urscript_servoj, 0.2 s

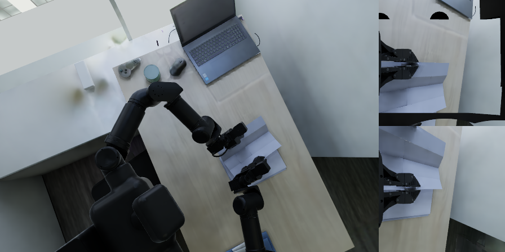R joints -58 -50 80 -112 -101 12 -64, 543 -145 88, 70 1 -71, 2 -100 0, 8. L joints 97 146 76 -107 126 0 69, 531 39 90, 57 0 -82, 1 -100 0, 9. Camera 254 87 1375, 6 9 -99, 83 -56 0
servoj([-1.0155, -0.8682, 1.3930, -1.9625, -1.7666, 0.2106, -1.1103]) # right
rq_move(237) # right
servoj([1.6912, 2.5429, 1.3251, -1.8676, 2.2003, 0.0017, 1.2108]) # left
rq_move(235) # left

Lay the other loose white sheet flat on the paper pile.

servoj([-0.9421, -0.9416, 1.3291, -2.0293, -1.7482, 0.1864, -1.1432]) # right
rq_move(255) # right
servoj([1.6791, 2.6081, 1.3279, -1.8238, 2.2100, 0.0347, 1.1997]) # left
rq_move(255) # left
